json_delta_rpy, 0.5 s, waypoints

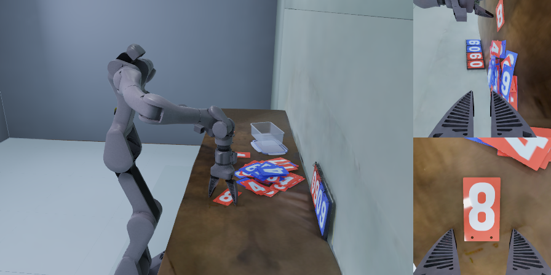R 464 -338 17, 0 0 -100, 90 -44 0, 119. L 481 94 145, 78 -59 -21, -17 13 -98, 37. Camera 535 -1768 830, -9 93 -34, 99 10 0

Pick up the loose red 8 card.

{"right": {"position": {"x": -2.3, "y": 1.2, "z": 0.0}, "rotation": {"roll": 0.0, "pitch": -0.1, "yaw": 0.0}, "grip": 0.89}, "left": {"position": {"x": 0.1, "y": 0.1, "z": 0.0}, "rotation": {"roll": -0.1, "pitch": 0.0, "yaw": 0.0}, "grip": 0.30}}
